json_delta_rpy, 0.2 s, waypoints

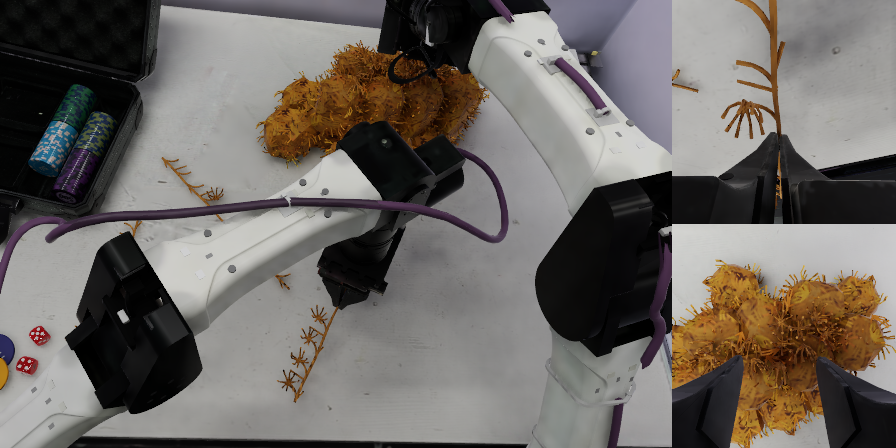R 554 -203 194, 76 -14 -64, -17 -99 2, 55. L 256 -106 61, 4 -4 -100, -44 -90 1, 3. Camera 3 1 717, 47 -14 -87, -5 -99 13

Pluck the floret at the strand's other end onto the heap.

{"right": {"position": {"x": -5.3, "y": -0.8, "z": 12.4}, "rotation": {"roll": 0.4, "pitch": -0.5, "yaw": 0.0}}, "left": {"position": {"x": -9.7, "y": 22.0, "z": 22.5}, "rotation": {"roll": 0.1, "pitch": 2.2, "yaw": 11.7}, "grip": 0.00}}
